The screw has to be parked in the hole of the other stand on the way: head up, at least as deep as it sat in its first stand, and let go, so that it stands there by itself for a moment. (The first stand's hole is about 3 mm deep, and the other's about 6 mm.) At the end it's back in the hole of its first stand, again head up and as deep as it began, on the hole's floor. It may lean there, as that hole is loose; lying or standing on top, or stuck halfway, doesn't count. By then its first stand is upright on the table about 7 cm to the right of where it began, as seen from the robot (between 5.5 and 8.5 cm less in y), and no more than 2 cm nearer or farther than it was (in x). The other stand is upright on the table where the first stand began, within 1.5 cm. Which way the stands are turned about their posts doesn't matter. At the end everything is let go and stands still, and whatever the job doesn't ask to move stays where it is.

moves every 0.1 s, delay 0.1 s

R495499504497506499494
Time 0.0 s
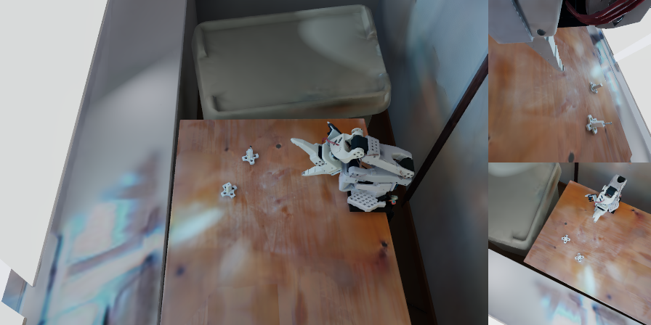C555 R533715389434575507574566490115

R490498508494512498494
R486499512488519497484
R483499516485525497487
R483499519481531496474
R483499520478535496481
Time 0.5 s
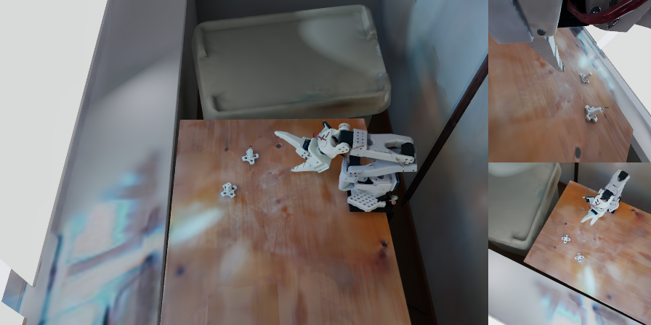C555 R526714394439578511568559457097

R483500520478537496469
R483501521478538496479
R483502521478539497468
R483504520479539497478
R483505518481536497471
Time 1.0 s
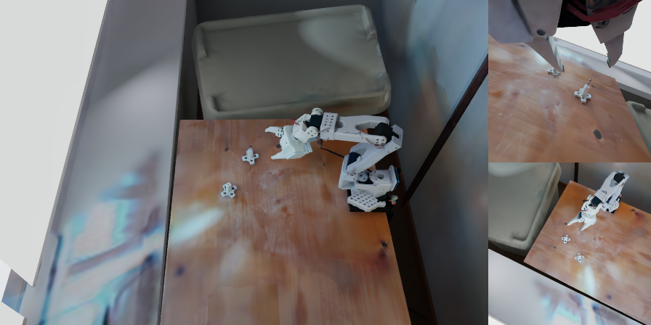C555 R516713403451586515521529407054

R483505518483534497481
R485505517487529498478
R487505516489524498487
R490504514492518498488
R491504513495513498493
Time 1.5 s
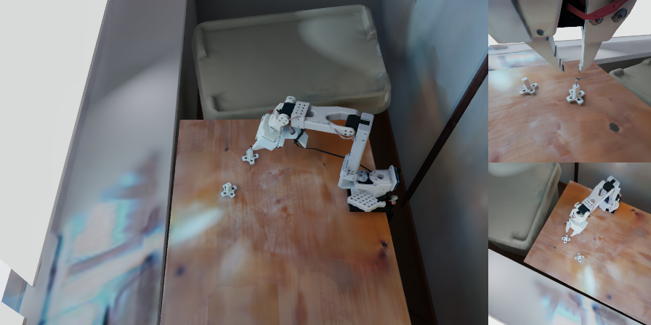C555 R508714410461591515472504404020

R496503509497508499500
R501503505499504499500
R502502503
R502501503
R501501503
R501501503
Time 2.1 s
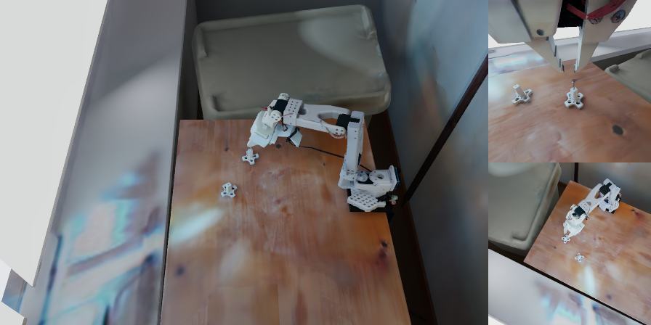C555 R506715412463592515465501406015

R501501502
hold
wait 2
R500506503
R499511505500502500500
R499513504
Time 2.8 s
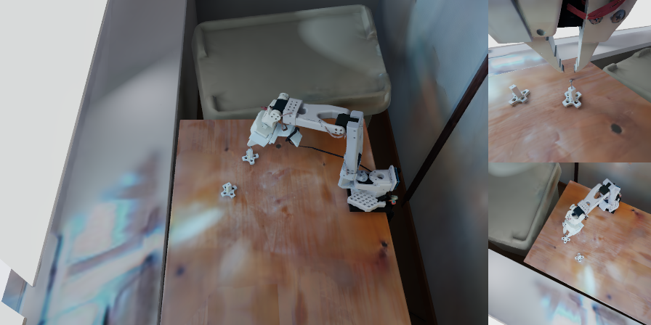C555 R505716414462591516463501407015

R500514502
R501511501
R501509501
R500507501
R501506501
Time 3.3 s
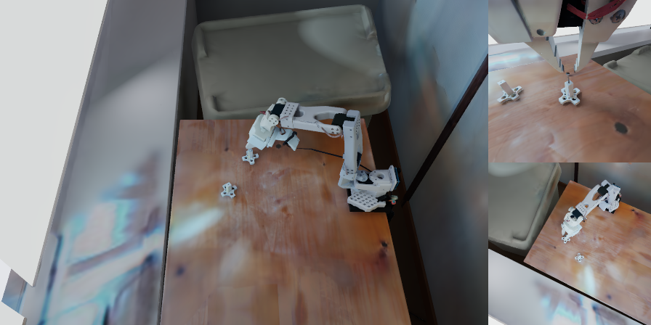C555 R505721414463591516462501408015

R501503500
hold
hold
hold
R502501501500500499493
R503501502500500499494
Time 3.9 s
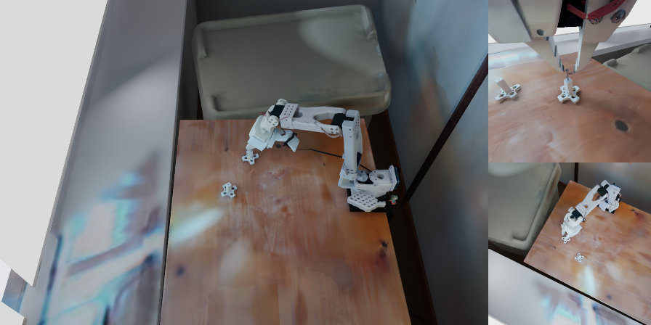C555 R505722415463592516461501408014

R503500501500500500487
R501500500500499500490
hold
hold
hold
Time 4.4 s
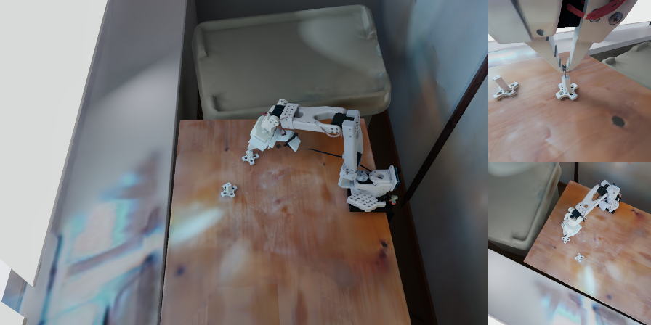C555 R506722415465592516460501408003

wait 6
R499500499
R499499499
R499498499
R499497500
R500497499
R498489497
R497482495500498500497
R485483479501490502497
R475490464500484502497
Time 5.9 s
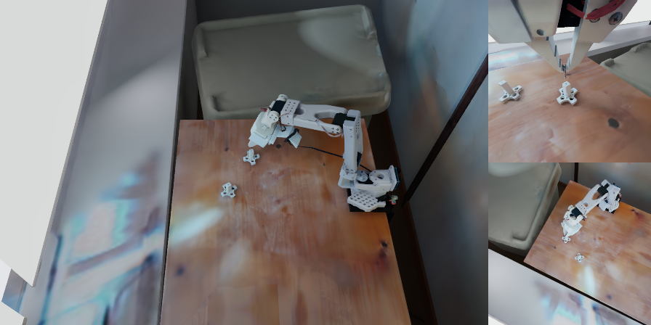C555 R505717413464592515464501407003

R473496453500480500498
R476501451500480499498
R483503461500485500498
R489505472500490499497
R494506485500495499498
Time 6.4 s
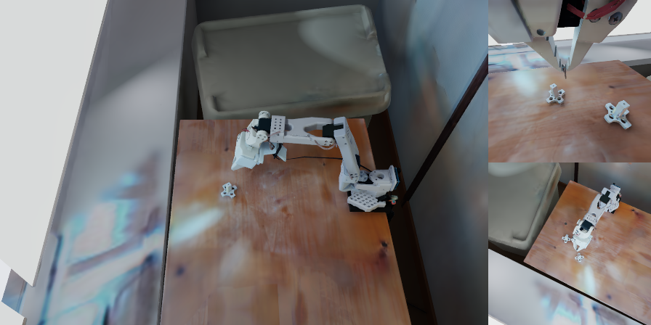C555 R494716394460592504491501400003

R497507492
R499505497
R499502497
R500501497
R500501497
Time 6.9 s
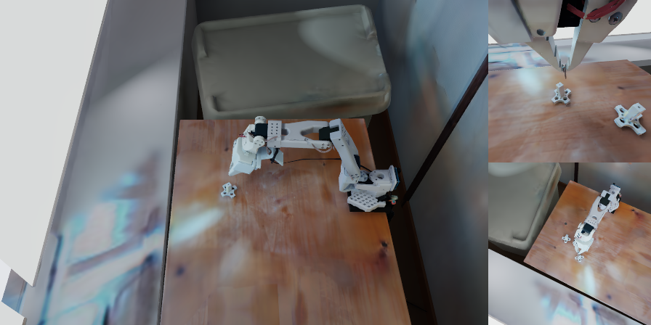C555 R494718392461592503493501400003

R499500497
R499500497
hold
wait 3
R499504496500500500498
R499508493499500500498
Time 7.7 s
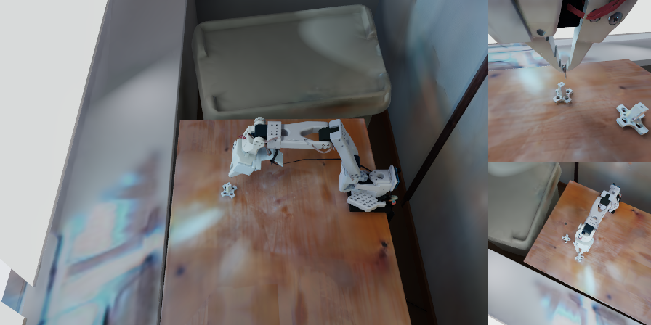C555 R493718391460592503494500400003

R499509494
R500508497
R500504499
hold
hold
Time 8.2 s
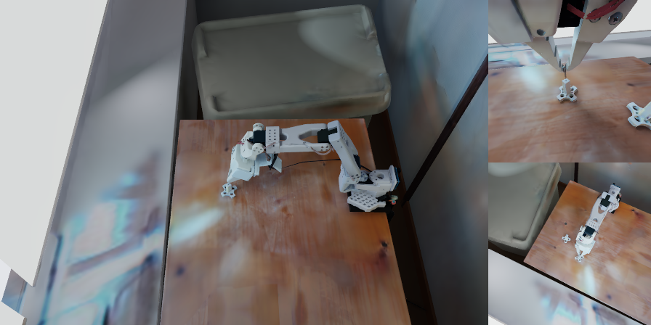C555 R493721389460592502494499400003

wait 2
R500501500
R501503501
R500503500
R500503500
R500502500
R500502500
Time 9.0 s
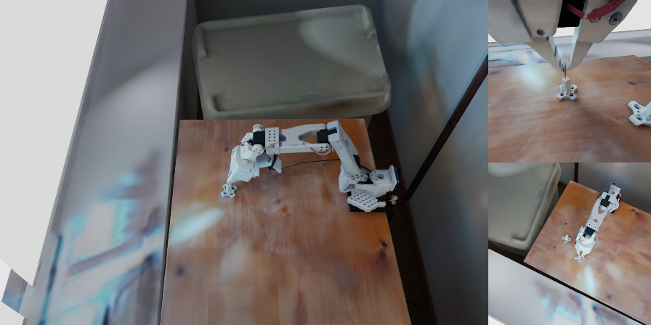C555 R493722389460592502494499400003

R500502500
R500502500
hold
R500502500
R500503500
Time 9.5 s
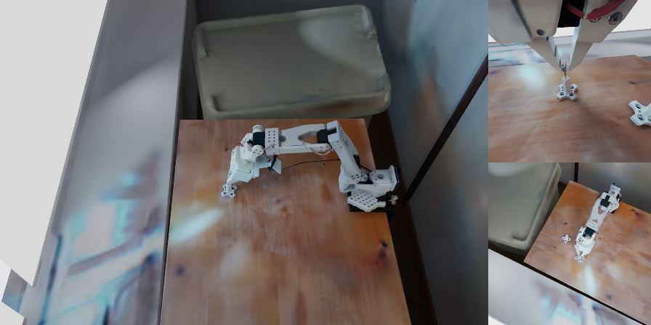C555 R492722389460591502494499400003

R500504500
R501503500
R501501500
hold
hold
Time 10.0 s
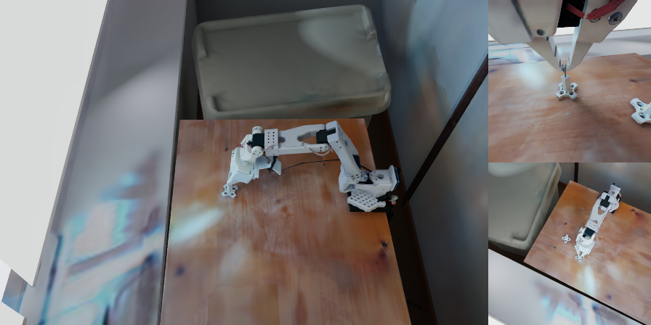C555 R492723389460592502494499400003

hold
R499500500
R500501500
R500501500500500500514
R500501500500500500506
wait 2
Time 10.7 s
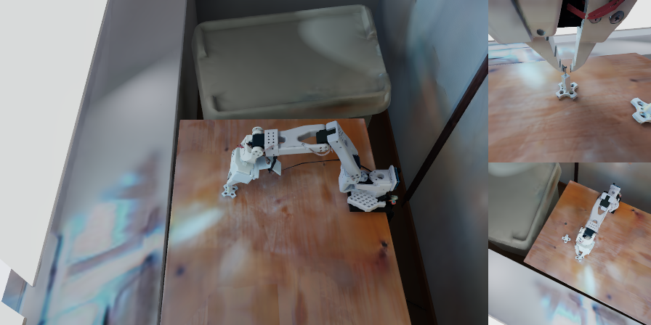C555 R492723389460592502494499400009

hold
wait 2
R500500498500500500508
R500500496500499500508
R500500497500499500506
hold
